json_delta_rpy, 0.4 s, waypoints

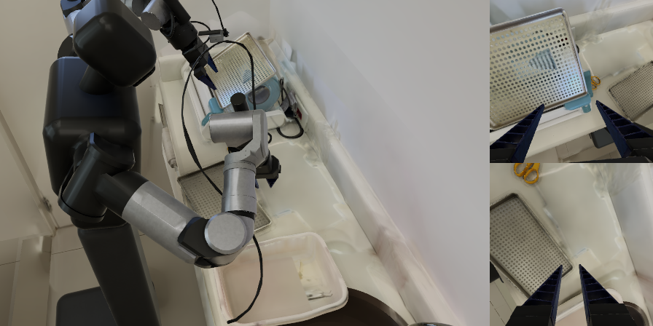R 383 -104 123, 29 26 -92, 91 -36 18, 34. L 342 320 207, 54 -15 -83, -25 -97 1, 103. Camera 122 -888 997, 18 70 -69, 97 -26 0

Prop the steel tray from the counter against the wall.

{"right": {"position": {"x": -16.4, "y": 70.9, "z": -44.9}, "rotation": {"roll": -12.0, "pitch": 10.6, "yaw": 22.1}, "grip": 0.32}}
